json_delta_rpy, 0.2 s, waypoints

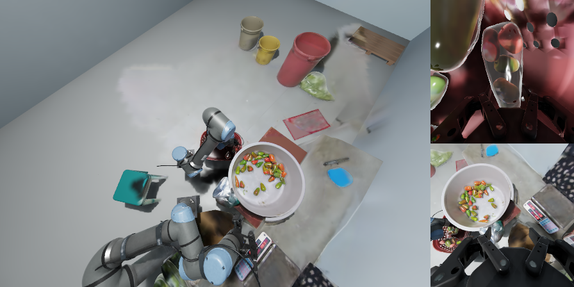R 371 -268 904, 45 -1 -89, 0 -100 0, 88. L 430 247 303, 2 -40 -92, 56 -75 34, 73. Camera 256 -32 1633, 2 30 -95, 100 -9 0

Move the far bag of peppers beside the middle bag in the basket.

{"left": {"position": {"x": -1.7, "y": 8.0, "z": 17.2}, "rotation": {"roll": 0.4, "pitch": -0.5, "yaw": -0.7}}}
